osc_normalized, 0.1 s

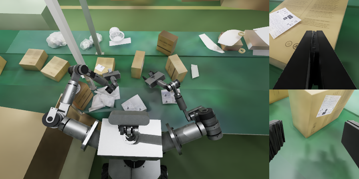R 519 -103 178, 72 45 -52, 59 -79 13, 71. L 599 249 114, 78 35 -52, 35 -93 -11, 0. Camera -190 -36 1198, 48 3 -87, 4 -100 -2

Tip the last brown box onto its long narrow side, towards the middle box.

[0.000, 0.000, 0.000, 0.000, 0.000, 0.000, -0.97, -0.008, 0.002, -0.018, -0.001, 0.004, -0.001, 1.00]
